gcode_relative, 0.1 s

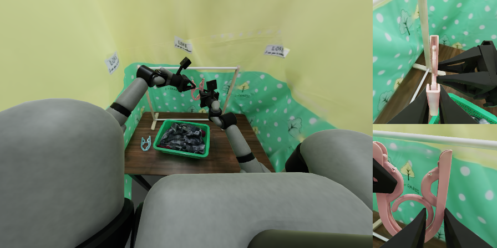R 610 -39 374, 94 34 5, 34 -94 9, 21. L 602 13 412, 30 -86 -42, -95 -32 -1, 10. Base. Camera 63 58 677, 69 -1 -72, -1 -100 0

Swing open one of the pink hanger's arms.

T1 G91 G1 X0.0 Y0.0 Z0.0 A0.0 B0.0 C0.0 S10.2
T2 G91 G1 X-2.6 Y8.4 Z-3.4 A0.1 B-0.3 C-0.1 S8.1
